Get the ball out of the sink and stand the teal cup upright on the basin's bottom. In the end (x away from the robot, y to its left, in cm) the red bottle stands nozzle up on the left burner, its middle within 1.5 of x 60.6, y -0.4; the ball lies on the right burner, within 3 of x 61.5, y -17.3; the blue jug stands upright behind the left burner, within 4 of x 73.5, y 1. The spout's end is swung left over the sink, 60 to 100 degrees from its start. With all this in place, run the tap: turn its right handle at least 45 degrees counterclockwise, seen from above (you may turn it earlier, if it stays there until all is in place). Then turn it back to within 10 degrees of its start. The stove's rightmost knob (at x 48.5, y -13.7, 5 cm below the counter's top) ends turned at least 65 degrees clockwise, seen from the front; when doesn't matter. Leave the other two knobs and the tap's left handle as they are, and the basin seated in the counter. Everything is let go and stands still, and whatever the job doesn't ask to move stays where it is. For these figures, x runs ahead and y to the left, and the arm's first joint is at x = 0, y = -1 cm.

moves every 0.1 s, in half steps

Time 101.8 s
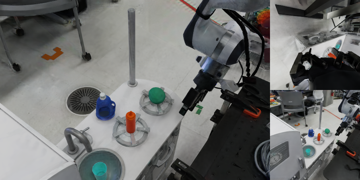C548 R549695392455581462451442435088e579539358

R500506502
R500504502
R499504504
R499502504
R499502504
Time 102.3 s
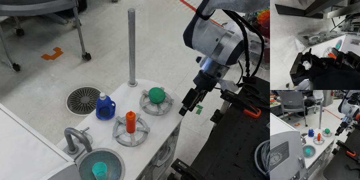C548 R549695392455581462451442435088e579539358

hold
hold
hold
hold
hold
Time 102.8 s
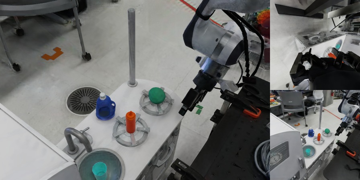C548 R549695393455581462451442435088e579540358

hold
hold
hold
hold
hold
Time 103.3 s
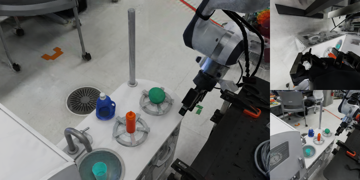C548 R549696393455581462451442435088e579540358

hold
hold
hold
hold
hold
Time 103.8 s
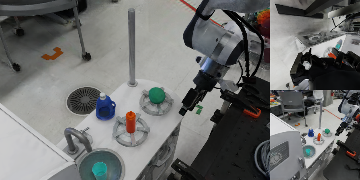C548 R549696393455581462451442435088e579540358

done
